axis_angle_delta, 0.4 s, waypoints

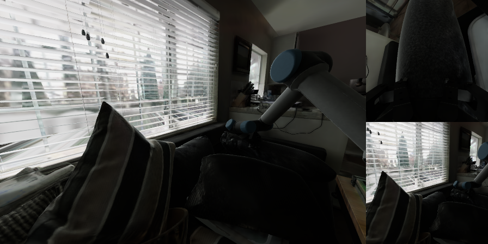R 481 -405 444, -57 -57 -58, 2 70 -71, 45. Camera 305 622 826, 66 -72 -21, -74 -67 -3

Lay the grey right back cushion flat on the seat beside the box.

position: -0.1 1.0 -0.7; rotation: -0.03 -0.49 -0.87 0.4; gripper: 4.5
